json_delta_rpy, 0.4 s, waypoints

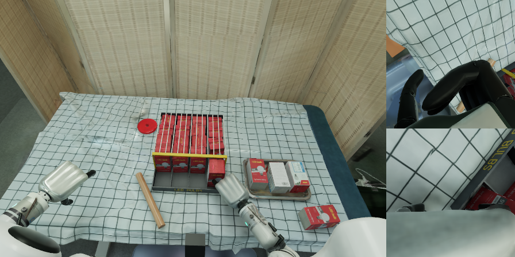R 333 -115 35, 22 17 -96, 75 60 28, 83, tips -15 77 134, -25 150 140, -30 84 91, -39 83 66, -55 82 58. L 281 357 168, 21 -7 -98, 84 -49 22, 86, tips 2 73 139, 14 149 148, 20 81 84, 34 84 73, 49 86 63. Camera -44 12 827, 66 -1 -75, 1 -100 2

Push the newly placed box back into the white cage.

{"right": {"position": {"x": 32.1, "y": 0.0, "z": 0.4}, "rotation": {"roll": 0.1, "pitch": 0.2, "yaw": 0.1}, "grip": 0.93, "index": {"index_x": 0.0, "index_y": -0.3, "index_z": 0.0}, "ring": {"ring_x": -0.1, "ring_y": 0.0, "ring_z": 0.1}}, "left": {"position": {"x": 0.2, "y": 0.2, "z": 0.1}, "grip": 0.94, "thumb": {"thumb_x": 0.0, "thumb_y": 0.4, "thumb_z": -0.2}, "index": {"index_x": 0.1, "index_y": -0.6, "index_z": 0.1}}}
